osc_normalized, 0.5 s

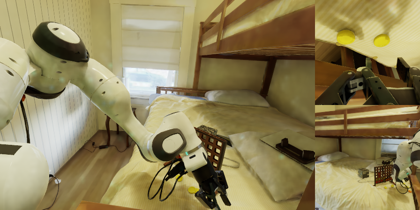R 474 -297 183, -7 -64 -77, 94 -31 17, 44. Camera 30 -280 641, 83 47 -30, 51 -86 5

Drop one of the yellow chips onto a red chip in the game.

[-0.001, -0.027, -0.090, -0.066, 0.118, 0.084, -0.01]
